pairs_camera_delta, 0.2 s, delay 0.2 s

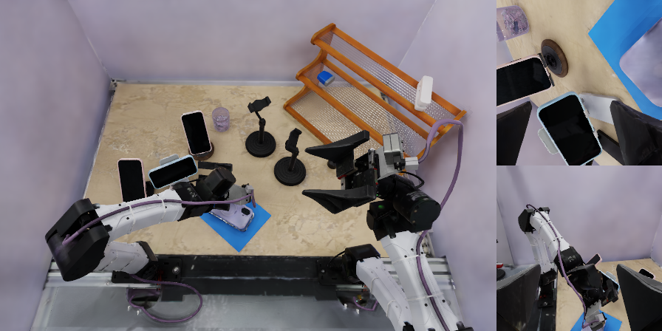R 124 8 584, -91 -31 -29, 14 -86 49, 89. L -128 41 953, 11 -26 96, -7 96 26, 89. Camera 957, 1 -48 -88

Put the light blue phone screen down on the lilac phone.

R: position x=+0 y=+0 z=+0 grip=+1 | L: position x=-27 y=-18 z=-25 rotation rx=+19.0 ry=-2.7 rz=-18.3
